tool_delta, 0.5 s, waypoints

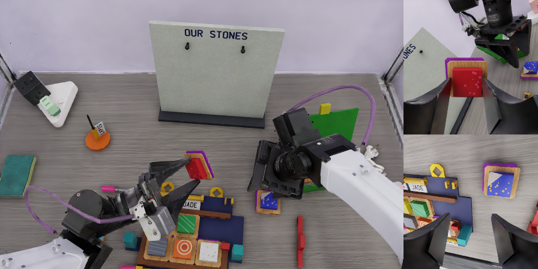R 143 756 343, -24 92 32, 94 30 -15, 56. L -19 631 317, 92 -17 37, 38 68 -63, 40. Camera 861, 0 84 54, 100 -1 0

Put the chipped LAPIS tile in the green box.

R506534532475533485501 L501499500500501500460
